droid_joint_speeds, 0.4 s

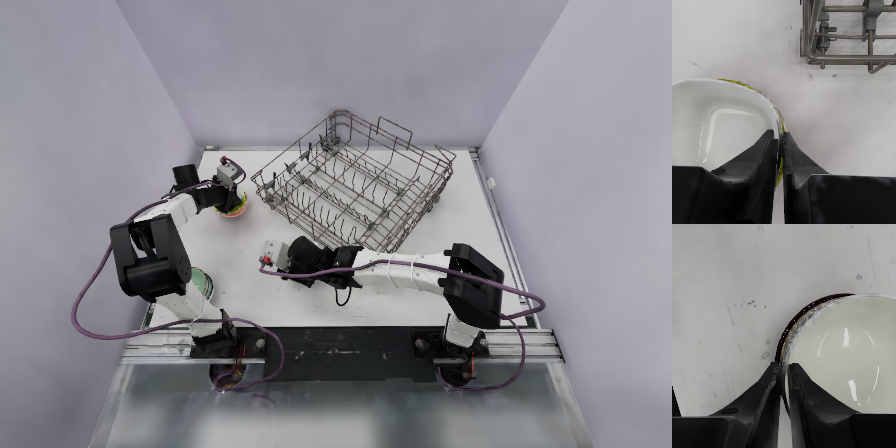R joints 68 102 69 -11 -1 -9, 171 129 105, 24 68 -69, 97 -24 10, 4. L joints 15 102 64 -12 39 40, 432 330 97, 64 -48 -60, -62 -78 -4, 3. Camera -111 10 853, 51 0 -86, 0 -100 0

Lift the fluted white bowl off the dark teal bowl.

[0.00, 0.00, 0.00, 0.00, 0.00, 0.00, 1.00, 0.00, -0.03, 0.12, -0.09, 0.02, -0.01, 1.00]
